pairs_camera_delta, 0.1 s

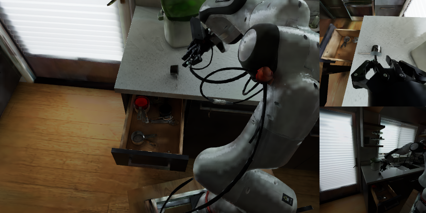R 116 -207 1107, -59 50 64, -1 -79 61, 36. Camera 881, 1 -55 -84

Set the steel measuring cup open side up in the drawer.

position x=+3 y=+2 z=+10 rotation rx=+2.7 ry=-9.9 rz=+8.9 grip=-1
